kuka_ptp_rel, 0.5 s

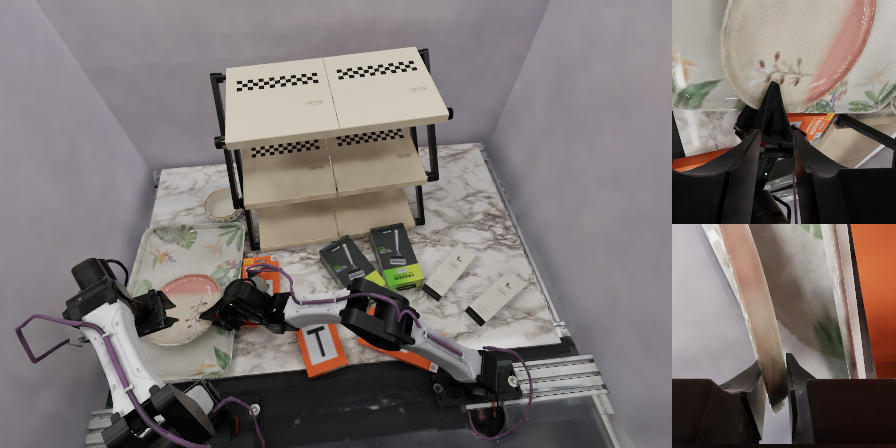R joints 68 144 104 11 3 98, 229 330 39, 37 78 -50, -33 -39 -86, 13. L joints 33 65 60 -70 5 -72, 198 380 154, 24 6 -97, 93 26 25, 27. Camera -140 20 962, 55 -4 -83, -10 -99 -2

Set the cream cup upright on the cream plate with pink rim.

R: PTP_REL {A1 1.79, A2 -10.76, A3 -18.15, A4 10.89, A5 6.89, A6 -1.78}
R: GRIP(0.0)
L: PTP_REL {A1 -4.65, A2 2.75, A3 0.47, A4 8.15, A5 0.02, A6 6.09}
L: GRIP(32.5)
